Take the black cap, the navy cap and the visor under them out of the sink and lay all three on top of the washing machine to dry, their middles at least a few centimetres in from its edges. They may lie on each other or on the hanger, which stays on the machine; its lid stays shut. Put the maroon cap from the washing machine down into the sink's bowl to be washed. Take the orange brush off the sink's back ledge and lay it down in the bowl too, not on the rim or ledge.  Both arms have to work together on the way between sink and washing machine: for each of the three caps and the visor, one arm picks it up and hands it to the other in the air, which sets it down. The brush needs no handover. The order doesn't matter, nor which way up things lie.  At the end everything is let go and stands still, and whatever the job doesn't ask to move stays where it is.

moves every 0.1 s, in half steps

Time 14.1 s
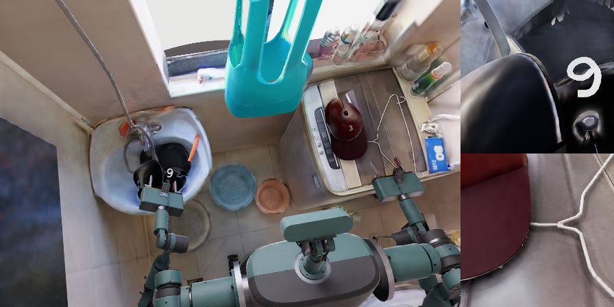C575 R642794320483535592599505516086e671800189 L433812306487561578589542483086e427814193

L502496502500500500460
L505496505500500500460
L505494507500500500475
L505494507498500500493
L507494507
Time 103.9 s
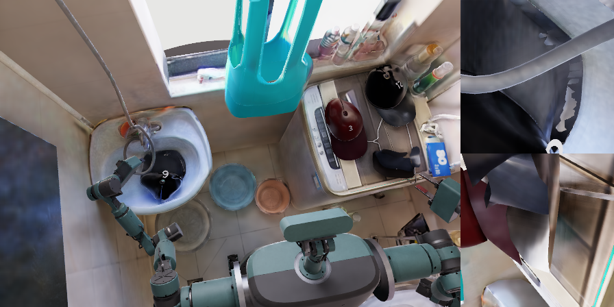C575 R672793301455555570515582445060e687801197 L404825323524584549564448557060e432805245

L470584520508492485500e513512484
L467606517509486481500e515514480
L470602509508484485500e517514482
L480568501506488491500e512510488
L492526499503496496500e505504495
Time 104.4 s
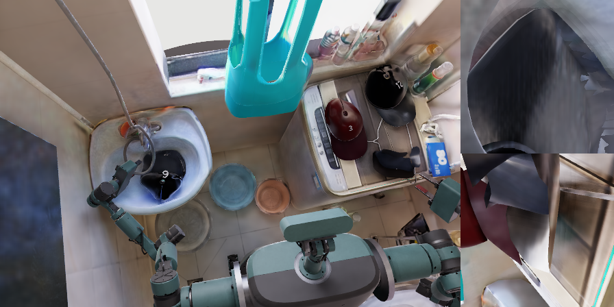C575 R672793301455555570515582445060e687801197 L397847326528577557551438559060e434808241

L500504500
hold
hold
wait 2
L500510502500500500520
L501522504500500500520
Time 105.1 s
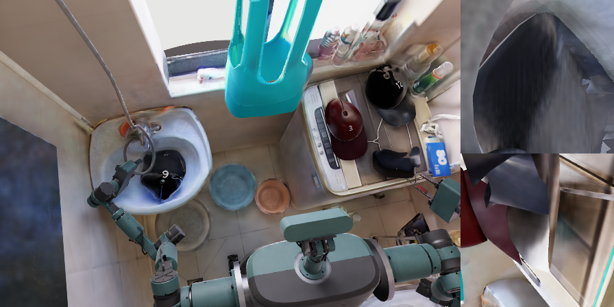C575 R672793301455555570515582445060e687801197 L397848326528577558552437558076e435808241

L507524507500502498507
L513522510502506498500
L509512506
L511508506501506496500
L518512511503510494500
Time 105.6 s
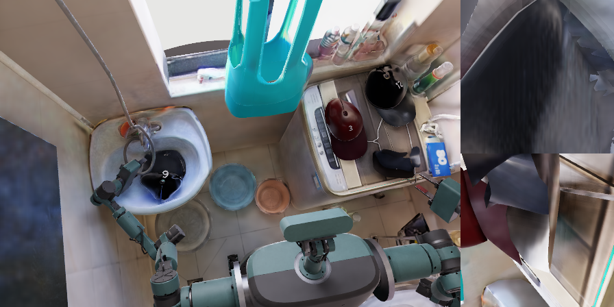C575 R672793301455555570515582445060e687801197 L400853328533575557553435555080e434808242

L520512513505510497500
L520510511505510497500
L522508512505510495500
L518508511503508494500
L515494510505504493500
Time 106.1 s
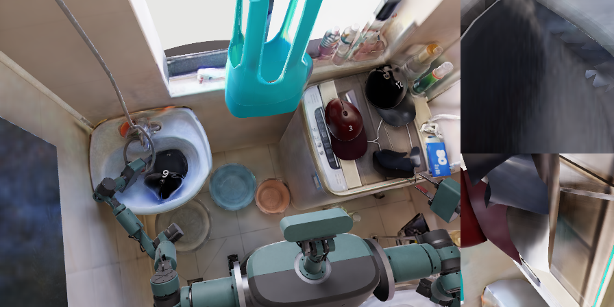C575 R672793301455555570515582445060e687801197 L406856331541571557554431548080e433807243

L513478510508500489500
L511482508508500491500
L511484508508500491500
L515480508508498489500
L511484506506498491500
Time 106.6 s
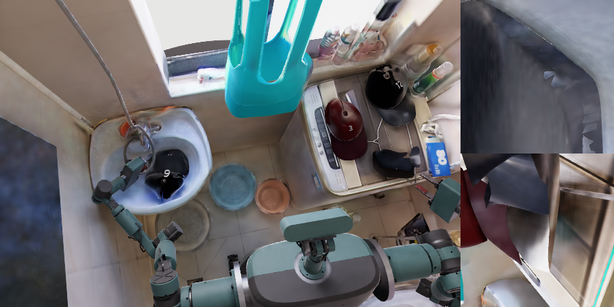C575 R672793301455555570515582445060e687801197 L408851333546563562548423543080e433806244

L515486507506500489500
L519484507508502485500
L515488507506502489500
L515488507506502487500
L521486505509502483500
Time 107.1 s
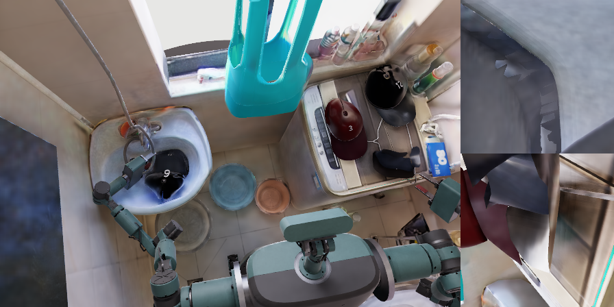C575 R672793301455555570515582445060e687801197 L414847335555552566537414536080e434806245

L517488505506502489500
L506494503
L500500500
L500500500
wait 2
L493500491493500507500
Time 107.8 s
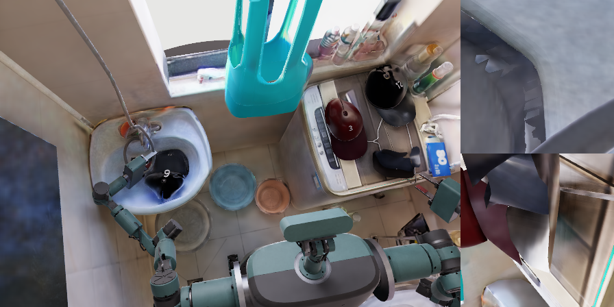C575 R672793301455555570515582445060e687801197 L415846336557550566535413535080e433805245

L485500481488502514500
L481500479487502516500
L481502477485502516500
L483500479483502516500
L483500479483502516500
